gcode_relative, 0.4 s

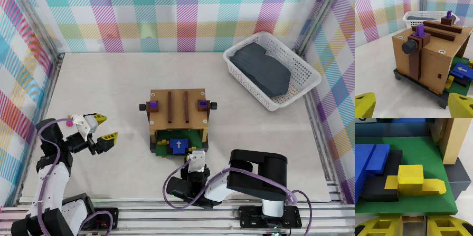R 211 -59 28, 92 1 -39, 1 -100 0, 18. L 259 225 191, 59 -79 -20, -80 -60 -1, 69. Camera -159 -6 967, 50 1 -87, -1 -100 -1

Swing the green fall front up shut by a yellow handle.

T1 G91 G1 X-19.3 Y-1.8 Z1.1 A0.0 B0.0 C0.0 S12.8
